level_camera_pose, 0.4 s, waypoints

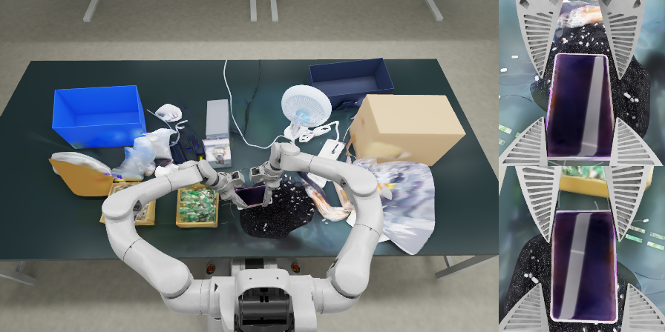R 66 1275 636, -19 98 -5, -18 1 98, 111. L -18 1281 619, 50 86 9, 19 0 -98, 93. Camera 1401, 0 85 53, 100 -1 0
R517819409481598495482501598111 L495820405550586509519500402093

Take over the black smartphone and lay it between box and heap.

R517817409481598496482501598112 L495820405549586509519500402080
